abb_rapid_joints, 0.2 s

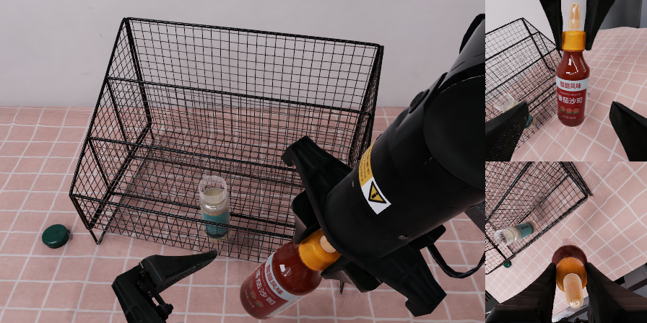R joints 51 81 -67 -6 61 104, 211 -51 205, 24 23 -94, -72 -61 -33, 30. L joints -74 76 -13 -35 -46 34, 179 26 159, 66 -68 -32, -75 -58 -33, 90. Camera 26 12 510, 69 1 -73, 0 -100 -2
T_ROB_R: MoveAbsJ [51.2,81.4,-67.0,-5.7,60.8,104.1], vmax, fine, tool0;
T_ROB_R: g_MoveTo 30.4;
T_ROB_L: MoveAbsJ [-73.9,76.3,-12.6,-35.4,-46.5,34.5], vmax, fine, tool0;
T_ROB_L: g_MoveTo 89.9;

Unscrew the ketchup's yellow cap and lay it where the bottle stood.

T_ROB_R: MoveAbsJ [51.3,81.0,-67.0,-5.8,60.7,104.2], vmax, fine, tool0;
T_ROB_R: g_MoveTo 0.0;
T_ROB_L: MoveAbsJ [-73.9,76.3,-12.6,-35.2,-46.5,34.3], vmax, fine, tool0;
T_ROB_L: g_MoveTo 90.9;
